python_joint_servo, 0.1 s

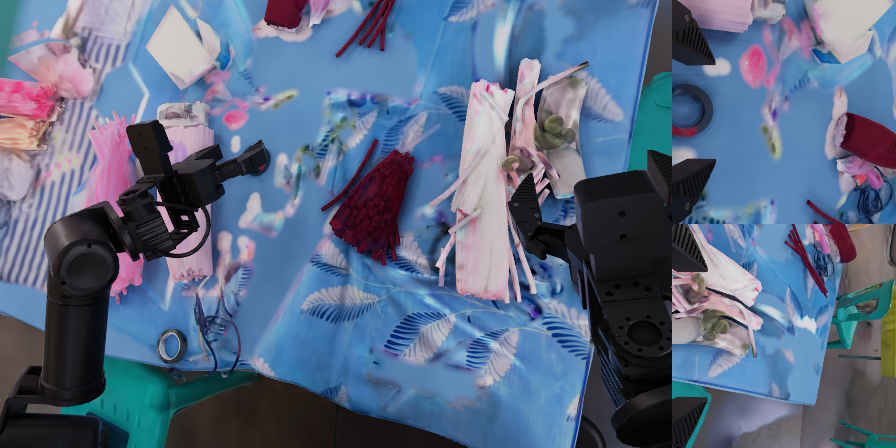R joints 3 -13 -9 -145 -33 82 -10, 484 -230 155, 80 14 -59, 16 -99 -1, 108. L joints -20 39 -10 -101 67 62 33, 579 301 54, 65 0 -76, -1 -100 0, 86. Camera 302 -197 720, 19 41 -89, 7 -91 -40
right.servo_j([0.045, -0.235, -0.159, -2.527, -0.574, 1.433, -0.180])
right.gripper.move(0.108)
left.servo_j([-0.354, 0.681, -0.174, -1.763, 1.171, 1.082, 0.575])
left.gripper.move(0.086)

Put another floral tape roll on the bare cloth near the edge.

left.servo_j([-0.345, 0.680, -0.190, -1.747, 1.149, 1.060, 0.556])
left.gripper.move(0.085)
